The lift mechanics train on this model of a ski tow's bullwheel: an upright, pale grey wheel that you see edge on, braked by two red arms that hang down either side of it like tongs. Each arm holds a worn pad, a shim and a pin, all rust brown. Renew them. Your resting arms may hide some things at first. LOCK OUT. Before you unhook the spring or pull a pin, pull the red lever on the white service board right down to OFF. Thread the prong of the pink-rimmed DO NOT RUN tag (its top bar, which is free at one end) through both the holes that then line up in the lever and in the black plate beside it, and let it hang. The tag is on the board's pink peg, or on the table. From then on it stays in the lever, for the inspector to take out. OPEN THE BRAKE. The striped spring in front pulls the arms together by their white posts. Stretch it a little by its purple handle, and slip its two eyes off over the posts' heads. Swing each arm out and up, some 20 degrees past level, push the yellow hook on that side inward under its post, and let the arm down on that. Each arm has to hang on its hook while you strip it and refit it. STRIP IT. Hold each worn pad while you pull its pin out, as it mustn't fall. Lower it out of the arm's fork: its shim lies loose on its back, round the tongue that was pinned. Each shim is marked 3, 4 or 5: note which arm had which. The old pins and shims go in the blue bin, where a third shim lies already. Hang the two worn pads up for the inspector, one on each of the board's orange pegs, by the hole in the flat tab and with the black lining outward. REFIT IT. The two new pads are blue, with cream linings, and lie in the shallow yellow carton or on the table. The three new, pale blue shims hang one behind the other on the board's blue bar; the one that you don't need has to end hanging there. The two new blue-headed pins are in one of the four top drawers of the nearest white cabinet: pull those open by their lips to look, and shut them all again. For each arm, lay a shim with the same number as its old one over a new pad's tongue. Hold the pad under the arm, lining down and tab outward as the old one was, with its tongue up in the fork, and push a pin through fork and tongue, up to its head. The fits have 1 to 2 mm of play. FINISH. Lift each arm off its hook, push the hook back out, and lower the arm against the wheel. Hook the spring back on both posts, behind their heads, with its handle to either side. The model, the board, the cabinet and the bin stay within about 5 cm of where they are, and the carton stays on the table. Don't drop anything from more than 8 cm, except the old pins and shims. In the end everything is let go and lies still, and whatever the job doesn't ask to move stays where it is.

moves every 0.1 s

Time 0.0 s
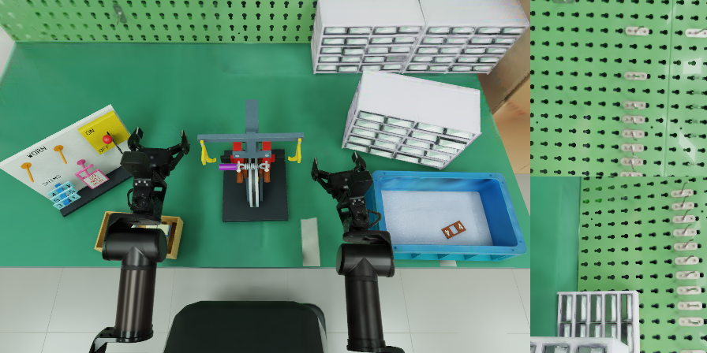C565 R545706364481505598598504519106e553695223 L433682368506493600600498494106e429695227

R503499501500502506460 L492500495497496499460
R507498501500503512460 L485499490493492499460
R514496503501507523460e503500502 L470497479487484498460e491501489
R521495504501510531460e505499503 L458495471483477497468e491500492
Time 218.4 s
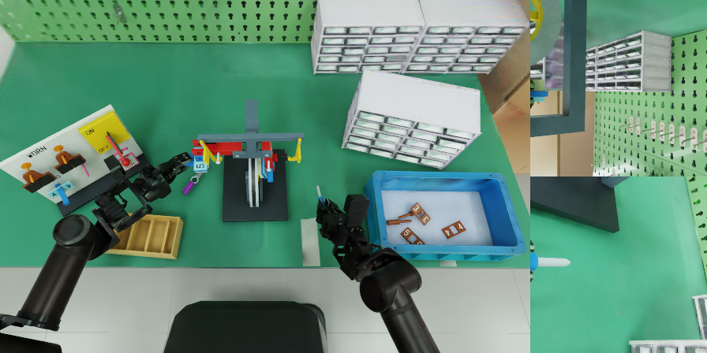C565 R537727331472554579595529514014e586688210 L449692348574500568500400500005e389676233

R461462480490479527490
R462460482491479526490
R462460483491480526490
R461462484491481527490e498500523
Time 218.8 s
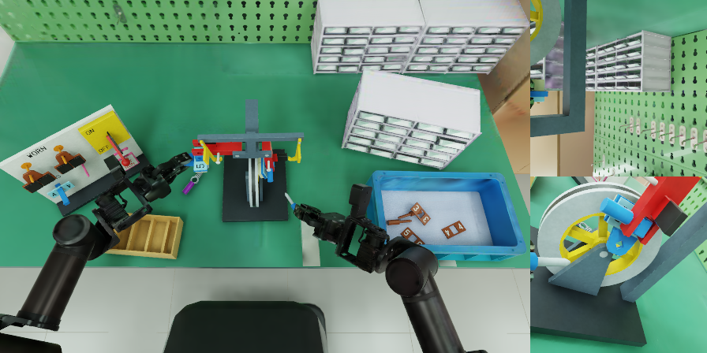C565 R518711321429544555566567533014e589685215 L449692348574500568500400500005e389676233

R460463484490481528490e492502526
R455461484490483529490
R453461485490486528490
R448464486490491527490
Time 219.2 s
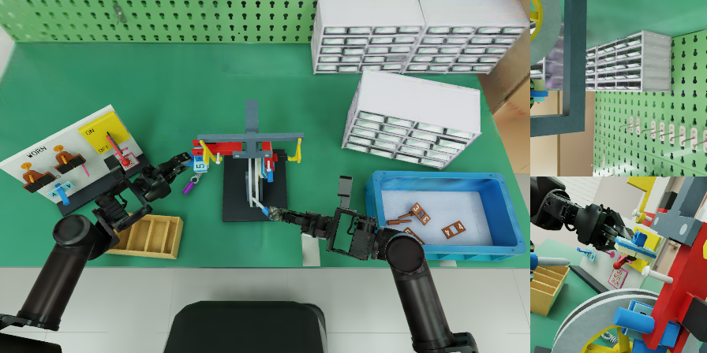C565 R499695313406514531525592532014e582688223 L449692348574500568500400500005e389676233

R447465488490495527490
R444470493489507523490
R443474498488518519490
R448480499489527513490
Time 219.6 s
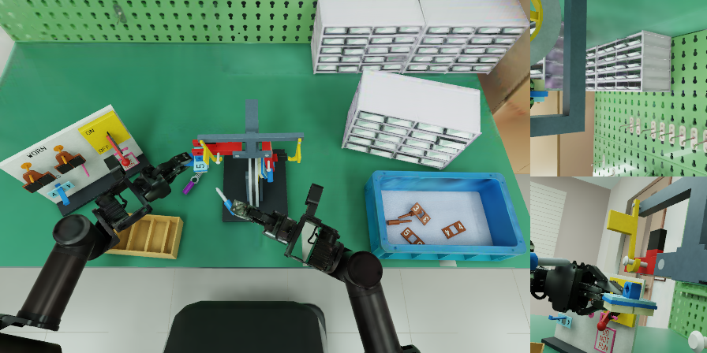C565 R478684313412493546501599517014e562695215 L449692348574500568500400500005e389676233

R457487505489533507490e438505440
R464488506490532505490e465499464
R464491505491528503490
R469492511494520502490
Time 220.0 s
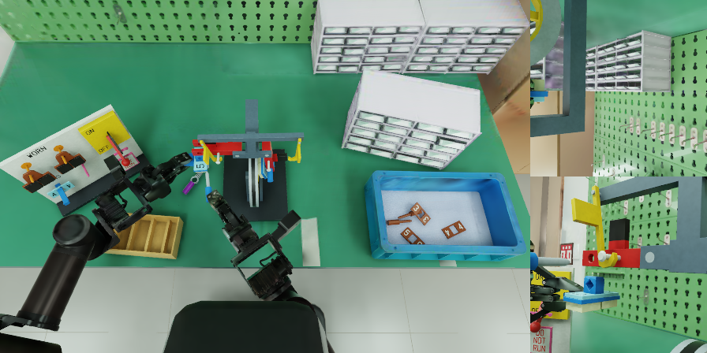C565 R468682319440498580501600504014e547696202 L449692348574500568500400500005e389676233

R473492518496513502490
R485495518499506500490e503500541
R491496512e507499530
R498500506
